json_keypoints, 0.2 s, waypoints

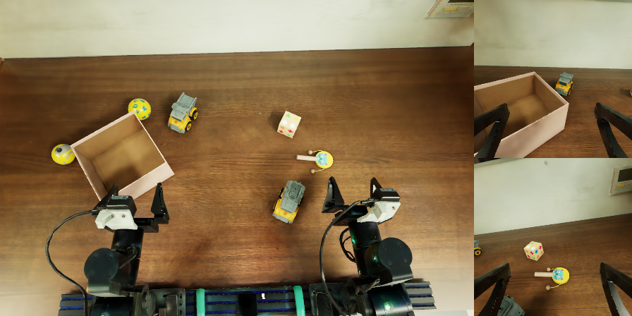R 245 -240 169, 99 1 -11, -1 -99 -15, 95. L 244 238 176, 99 -4 -10, -4 -100 7, 95. Camera 71 25 792, 36 -1 -93, -3 -100 0
{"right": {"points": [125.8, -241.1, 182.3, 245.7, -183.8, 177.0, 244.4, -297.2, 160.3]}, "left": {"points": [124.6, 243.5, 188.1, 241.8, 181.0, 179.9, 246.1, 295.3, 172.4]}}

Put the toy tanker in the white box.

{"right": {"points": [125.1, -244.3, 191.6, 244.7, -187.3, 179.5, 242.2, -300.8, 163.6]}, "left": {"points": [125.5, 235.6, 195.4, 241.6, 172.3, 181.3, 246.6, 286.7, 175.2]}}
